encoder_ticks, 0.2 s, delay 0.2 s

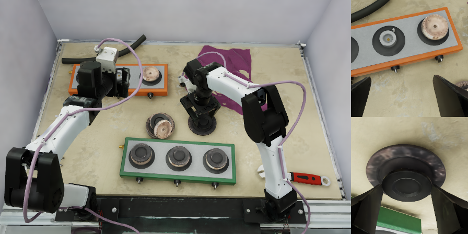R joints 32 128 100 -59 -2 0, 343 -84 28, 2 7 -100, 53 -84 -4, 69. L joints -9 77 50 0 3 2, 402 234 184, 87 -19 -46, -21 -98 0, 87. Camera -175 32 962, 49 -1 -87, 1 -100 1
2415,3505,3190,1380,2023,2042,69,1949,2922,2618,2046,2082,2067,87

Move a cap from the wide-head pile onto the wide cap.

2420,3506,3184,1402,2028,2047,57,1949,2922,2618,2046,2082,2067,88
